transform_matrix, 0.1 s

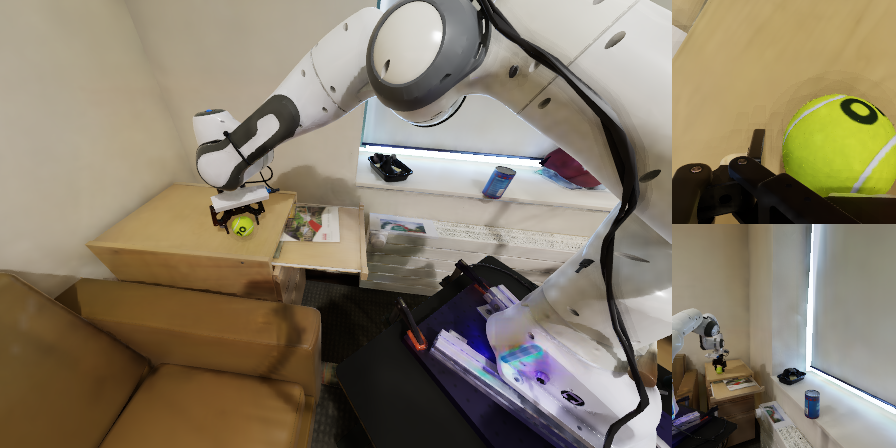R 666 353 25, 0 0 -100, 0 100 0, 90. Camera 69 407 499, 63 -45 -64, -54 -84 6
matrix: -1.000 0.003 -0.003 0.666 0.003 1.000 -0.004 0.353 0.003 -0.004 -1.000 0.025; gripper: 0.090

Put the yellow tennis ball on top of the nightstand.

matrix: -1.000 0.004 -0.003 0.666 0.004 1.000 -0.004 0.352 0.003 -0.004 -1.000 0.052
